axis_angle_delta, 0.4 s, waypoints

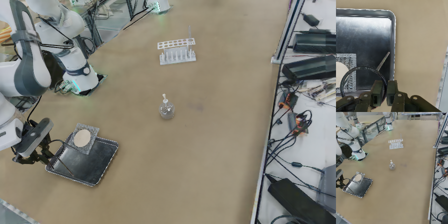R 283 -483 137, 0 -1 -100, 13 -99 1, 7. Camera 883 -588 737, -34 56 -75, 91 41 -11

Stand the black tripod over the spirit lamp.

position: 6.8 14.5 8.2; rotation: 0.83 0.00 -0.56 0.9; gripper: 0.0
